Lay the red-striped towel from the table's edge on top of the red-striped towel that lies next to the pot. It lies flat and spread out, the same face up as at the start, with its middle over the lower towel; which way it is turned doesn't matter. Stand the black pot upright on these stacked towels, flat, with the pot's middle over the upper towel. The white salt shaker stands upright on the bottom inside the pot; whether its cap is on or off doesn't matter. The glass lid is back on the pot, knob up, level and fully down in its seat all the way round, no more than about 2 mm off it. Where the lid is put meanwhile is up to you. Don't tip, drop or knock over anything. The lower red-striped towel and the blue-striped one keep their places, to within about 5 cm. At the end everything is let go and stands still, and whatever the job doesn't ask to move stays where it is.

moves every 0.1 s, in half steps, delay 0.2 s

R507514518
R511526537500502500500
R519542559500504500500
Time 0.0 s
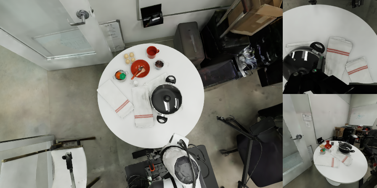C581 R527703213496600499406496466088e560624098

R529554574499506498500
R535560582498506497500
R539560587498506497500
R538556590499504496500
R538554593499504496500
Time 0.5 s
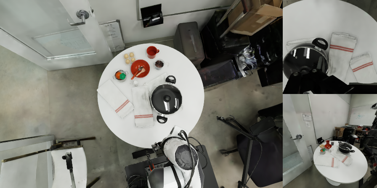C581 R529711223495600500405495470088e558620108

R537554591
R537554591498504497500
R538554593
R538556593499504496500
R538556593
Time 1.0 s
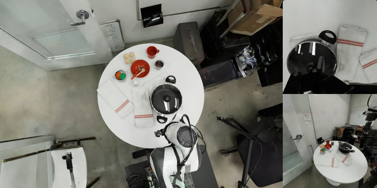C581 R533720236496600500404496474088e554615124

R537556591499504496500
R537556591
R537556591498504497500
R535558592
R534558593499504498500
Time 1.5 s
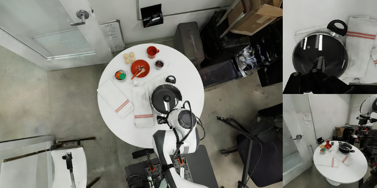C581 R539731252498600500403498477088e550614145

R532558595499506498500
R531558593
R530560592500506500500
R530562592500506500500
R527568586500506500500
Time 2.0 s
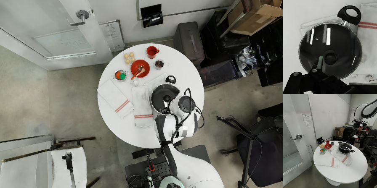C581 R544741266500600500402500481088e547617163

R525572583500506500500
R521578578498506501487
R518580570498504501487
R514560553501502502490
R511556545501502502500
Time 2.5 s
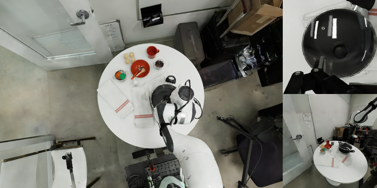C581 R547754279500600499401500486075e544624178

R507550535
R504544530
R504540527
R502536522501502502500
R502530519
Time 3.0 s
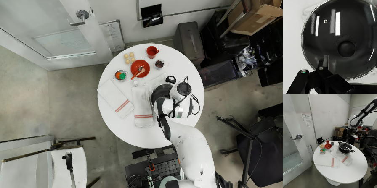C581 R548763284501600499401501487075e543630187

R500526516
R498524514
R498522514
R497522512
R499518511
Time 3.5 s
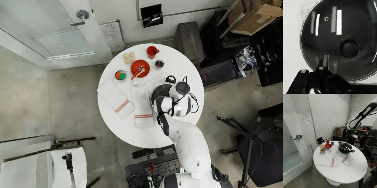C581 R549768286501600499401501488075e543633191

R497512510
R498508507
R498504507
R498502507
R498502507
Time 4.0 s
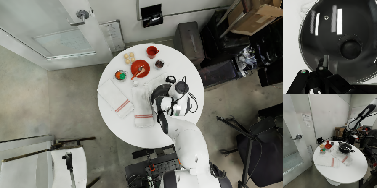C581 R549770287502600499401502488075e542634193

R498502504
hold
hold
hold
hold
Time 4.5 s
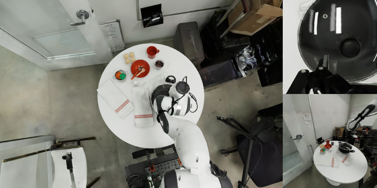C581 R549771287500600500401500488075e543635193

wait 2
R498518501
R496538501
R496554501
R496560501
R497556502
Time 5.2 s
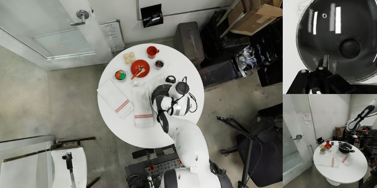C581 R548774287500600500401500488075e543636195

R497544505
R499526506
R499518506
R498514504
R497516502
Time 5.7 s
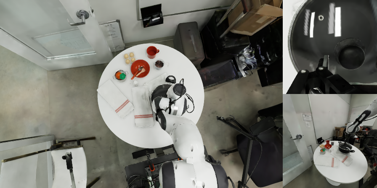C581 R547782287500600500401500488075e542640199

R498518501
R498522501
R498520501
R500514503
R500506503
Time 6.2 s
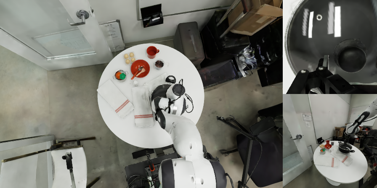C581 R547785287500600500401500488075e542642200

hold
hold
hold
hold
hold
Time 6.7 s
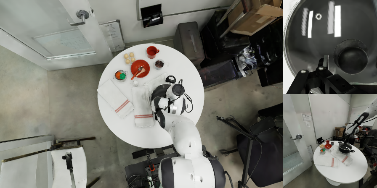C581 R547786288500600500401500488075e542643201

hold
R500500497500500500460
R500500497500502500460
R500500497500502500460
R500500497500500500460
R500500497500500500460
R500500497500500500460
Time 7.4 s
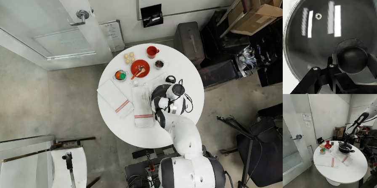C581 R547786288500600500401500488046e542643201

R500500497500500500460
R500500497500500500460
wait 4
R500480497
R500460497
R502430499
R504398499
R527392509
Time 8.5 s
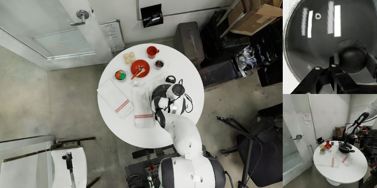C581 R547786288500600500401500488046e542642200

R552396514
R579422522
R593448530
R600466538
R597476545495498497490
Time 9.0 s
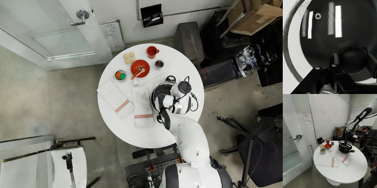C581 R554774291499600502401499489046e545638197

R594480553495498497490
R592484557
R591484560
R591486560
R591484560
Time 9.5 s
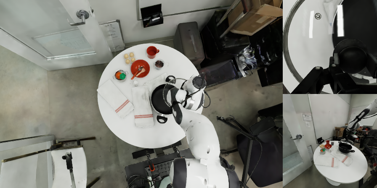C581 R572773297499600501401499489046e552642200

R591484560
R591484560
R593484562
R590484561
R590486561
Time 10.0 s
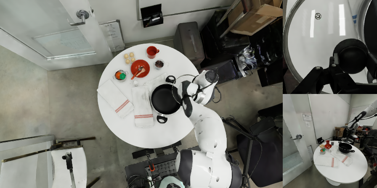C581 R589773304499600501401499489046e559649205

R587490561
R584492561
R566514554
R549534545
R523554535
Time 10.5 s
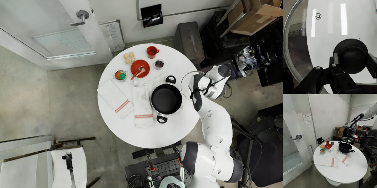C581 R605774311500600501401500490046e565659209

R506566526
R495572522
R490572523
R493574526
R493574526
